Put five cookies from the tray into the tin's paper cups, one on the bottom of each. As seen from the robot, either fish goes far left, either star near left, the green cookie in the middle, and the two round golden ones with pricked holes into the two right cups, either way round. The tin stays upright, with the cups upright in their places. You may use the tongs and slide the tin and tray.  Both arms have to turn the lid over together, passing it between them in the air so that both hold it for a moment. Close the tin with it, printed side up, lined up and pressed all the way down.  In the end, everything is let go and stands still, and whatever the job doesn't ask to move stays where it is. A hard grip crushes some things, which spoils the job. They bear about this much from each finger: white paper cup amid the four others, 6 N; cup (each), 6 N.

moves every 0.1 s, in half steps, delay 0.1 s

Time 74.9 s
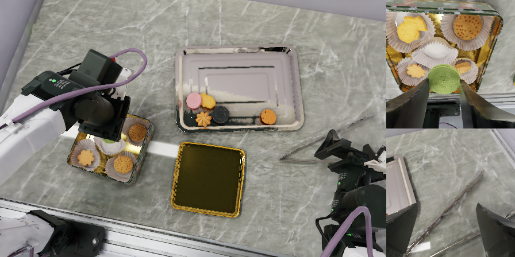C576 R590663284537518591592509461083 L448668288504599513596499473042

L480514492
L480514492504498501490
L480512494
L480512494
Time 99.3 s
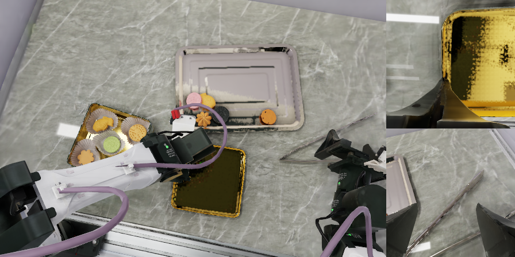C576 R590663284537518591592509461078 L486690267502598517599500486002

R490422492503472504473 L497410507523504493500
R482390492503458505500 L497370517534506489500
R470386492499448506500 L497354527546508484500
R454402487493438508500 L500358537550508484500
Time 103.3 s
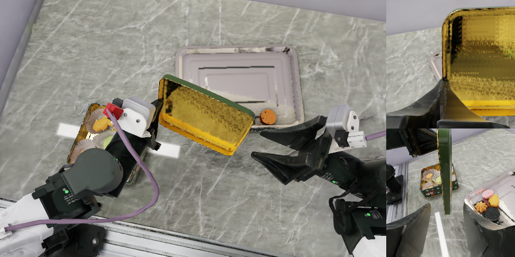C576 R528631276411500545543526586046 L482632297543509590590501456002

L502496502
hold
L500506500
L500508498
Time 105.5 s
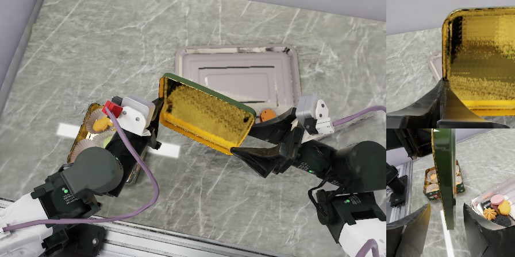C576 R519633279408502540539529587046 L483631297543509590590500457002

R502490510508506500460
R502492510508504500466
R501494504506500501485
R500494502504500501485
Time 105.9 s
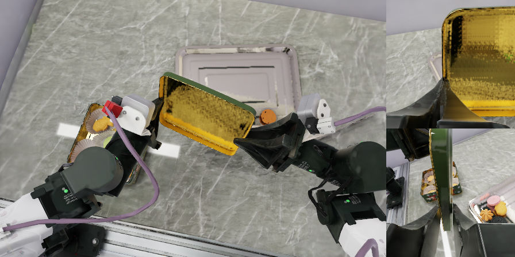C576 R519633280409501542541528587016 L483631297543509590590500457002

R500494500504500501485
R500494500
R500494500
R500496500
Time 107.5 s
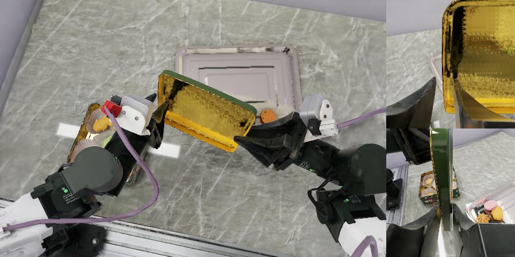C576 R519631280409499542541524588016 L482630298543509590590500457027

R500506498 L443482463495502503474
L419480474491500506474
L404496491484498513483
L405512505475500519500
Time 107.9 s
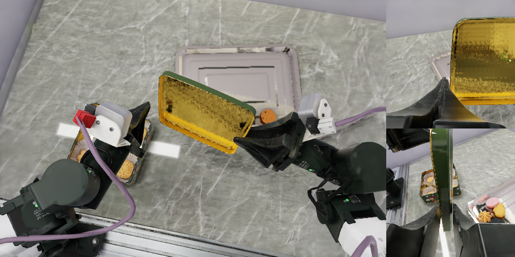C576 R519632280409500542541527587016 L475624293544507590590498456000

L416514507470506523500
L420508508468508521500
R496500499507500496490 L424518499460512525500
R489504498515498493490 L427530491453516528500
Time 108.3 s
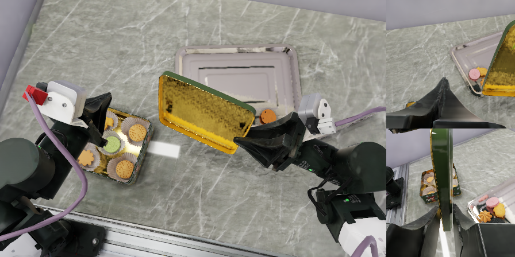C576 R519632280409500542541527587016 L458621297538519590592500461000

R479510498528498488490 L435538481447518529500
R471516498539498484490 L442546475443520530500
R465520499549498480490 L451556469441520531500
R466524503554498476490 L452558465441520531500
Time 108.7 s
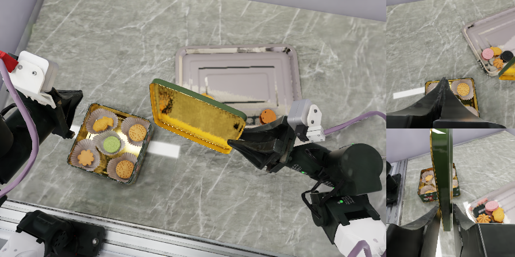C576 R515633279408500539539517591016 L446623298535543583592501461000

R465524507558498476490 L450554464443518530500
R466528511560500475490 L446546464445516530500
R462532512560500473490 L444542465446516527500
R459532511560500473490 L442540465446514527500
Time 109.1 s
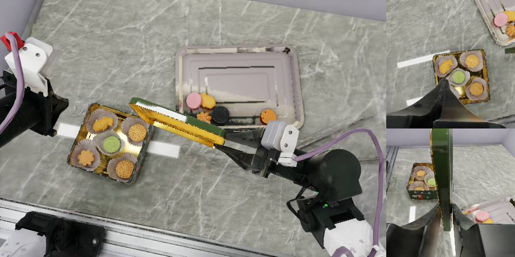C576 R509635278407501536536494593016 L438628296531565569590502457000

R458530513560500475490 L439538464446514527500
R458530513562500475490 L439536462446514527500
R456532513560502475490 L446528464454512524500
R454530514562502475490 L452526465459512521500
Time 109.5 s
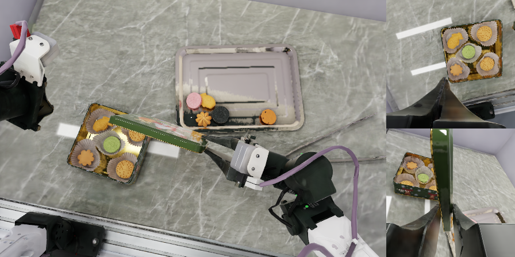C576 R501640277406503533530465589016 L428634294522586546589501454000

R448528513563500477490 L463518469471510516500
R444528516563500477490 L470510474478508513500
R439524519565500476490 L479504480488506509500
R433516522567500478490 L487502484491504508500
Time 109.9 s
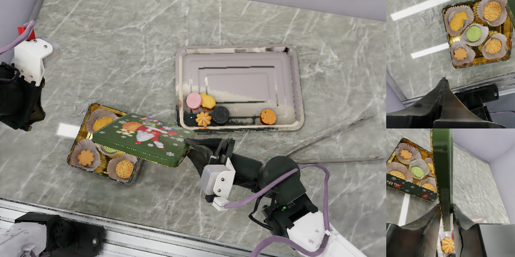C576 R492647276405508530521442579016 L424637291518593533587500451000

R428504525569500479490 L489502488495504505500
R425494530572500483490 L492500491495502505500
R423492530572500483490 L492500493
R423492530570498483490 L492500493
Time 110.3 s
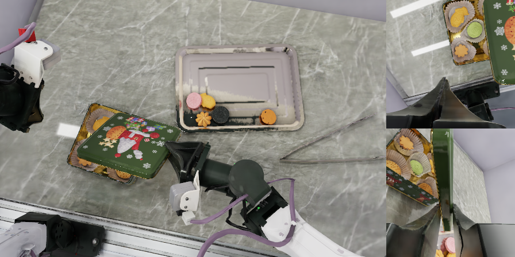C576 R481654276405513529509423563016 L423637290517594531587500451000

R422494528570498483490 L495500495
R424494528567498486490 L495500495
R444488524555500491490
R453492522549500492490
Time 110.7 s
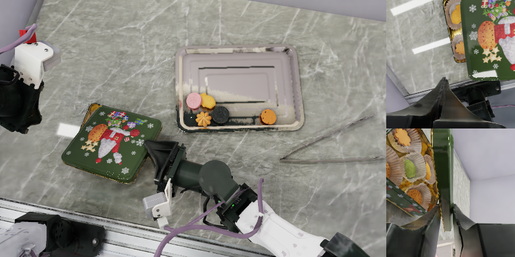C576 R469658277406516529497409542016 L422637289516594529587501450000

R461490520544500495490
R459490521542500497490
R463492518536498499490
R472492514531498500490
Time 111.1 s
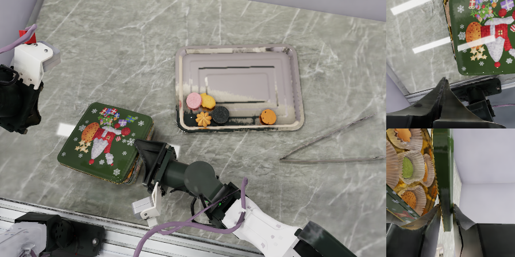C576 R464661278406518530491404528016 L422637289516594529587501450000

R480488514527500503490
R482488514524500505490
R482490512522500506490
R482490512522498506490
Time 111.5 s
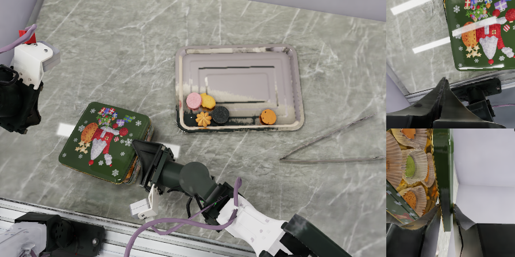C576 R462664278407519531487403521016 L422637289516594529587501450000

R484488510522498506490
R484482511518498507490
R486480509516500507490
R486478509514500507490
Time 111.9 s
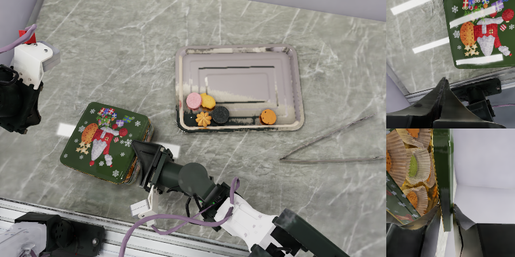C576 R462666278407519531486402517016 L422637289516594529587501450000

R488478509512500508490
R488478509512500508490
R488478511512500508490
R489480508509500506490
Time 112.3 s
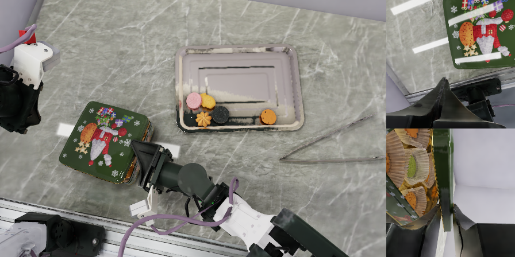C576 R461666279407517531487402515016 L422637289516594529587501450000

R493484506507500505490
R498490500
hold
hold
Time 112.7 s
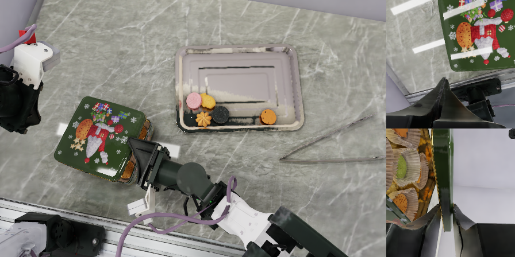C576 R460663280406513532490401511016 L422637289516594529587501450000

R500504500
R502504500
R502504500
R502504500
R502504500
R502504500
R502504500
R500504500
R504514507498498500490
R507526515498496502490
R507536515
R504536511
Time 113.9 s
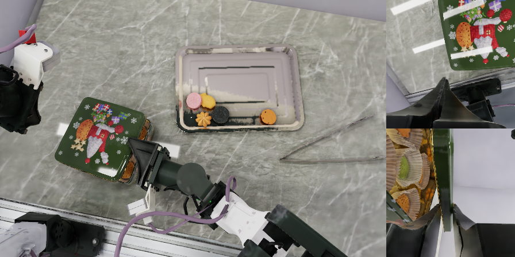C576 R460664280406514532489401511016 L422637289516594529587501450000

R502522510501498506490
R499508506504496507490
R497498507503496504490
R495494507500496498490
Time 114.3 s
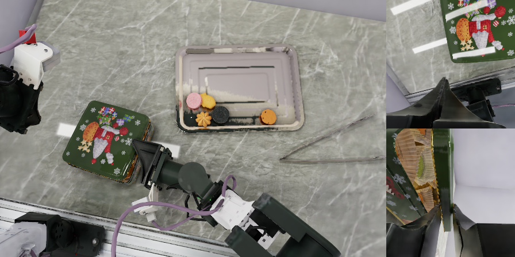C576 R461672280406515531488402513016 L422637289516594529587501450000

R499494504
R500494500497498495490
R508494490
R513496483
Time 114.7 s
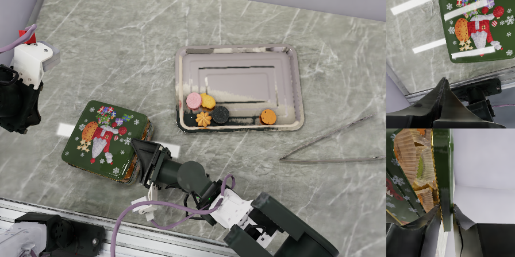C576 R460672281406515531488402513016 L422637289516594529587501450000

R520496479499498496490
R523498473501498496490
R523502471505496495490
R521504473507496494490
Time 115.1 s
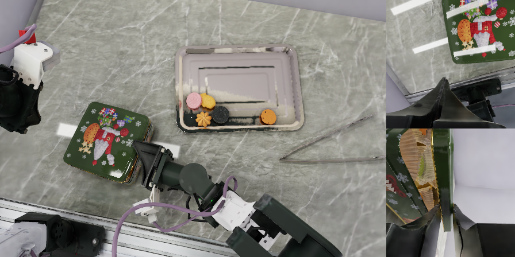C576 R462672279406516531487401511016 L422637289516594529587501450000

R518506478509496494490
R517506482509496496490
R513504485505496497490
R510504488
